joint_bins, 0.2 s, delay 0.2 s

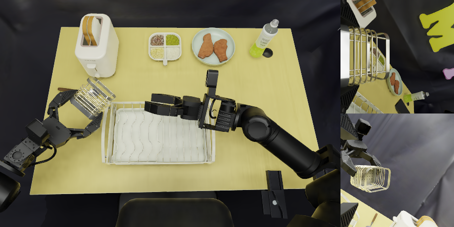R joints -30 -49 45 -117 -107 25 13, 397 77 267, 16 99 0, 57 -10 -82, 107. L joints 69 63 48 -137 41 1 -9, 409 248 234, 80 -53 -29, -60 -73 -34, 96. Camera 152 -2 870, 32 -1 -95, 0 -100 1

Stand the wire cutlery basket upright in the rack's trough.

122 144 134 135 133 128 119 255 122 145 125 141 124 112 114 131
